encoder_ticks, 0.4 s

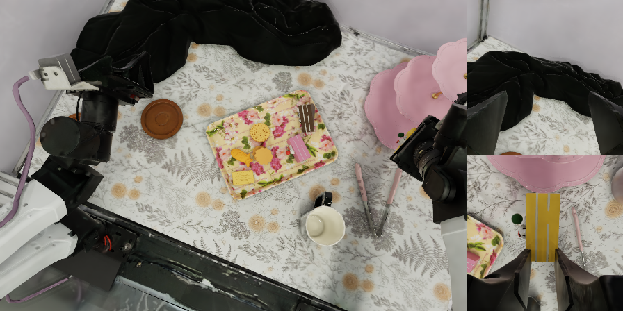R joints 7 94 81 -42 13 17, 401 -277 176, 59 -15 -79, -24 -97 1, 24. L joints -14 56 24 38 -27 -21, 351 299 258, 96 26 10, 20 -90 39, 86. Camera 153 2 765, 19 8 -98, 36 -93 0
2127,3117,2969,1571,2199,2242,24,1893,2689,2322,2478,1736,1808,86

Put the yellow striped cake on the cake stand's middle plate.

2118,3113,2984,1569,2204,2244,0,1893,2689,2322,2478,1736,1808,86
